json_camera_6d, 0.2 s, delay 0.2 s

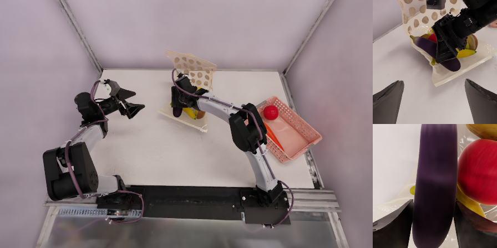R -44 -108 958, -33 -19 92, 94 -4 33, 48. L -212 -109 783, 81 -50 29, 58 70 -42, 80. Camera 838, -1 -50 -87
{"right": {"position": [-0.044, -0.108, 0.958], "rotation": [0.023, -0.980, -0.197, 0.943, -0.044, 0.331], "gripper": 0.048}, "left": {"position": [-0.212, -0.109, 0.783], "rotation": [-0.008, -0.512, -0.859, 0.582, 0.696, -0.420], "gripper": 0.080}}

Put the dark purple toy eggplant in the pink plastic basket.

{"right": {"position": [-0.022, -0.098, 0.892], "rotation": [-0.066, -0.980, -0.187, 0.932, -0.127, 0.339], "gripper": 0.005}, "left": {"position": [-0.212, -0.109, 0.783], "rotation": [-0.007, -0.511, -0.860, 0.582, 0.697, -0.419], "gripper": 0.080}}
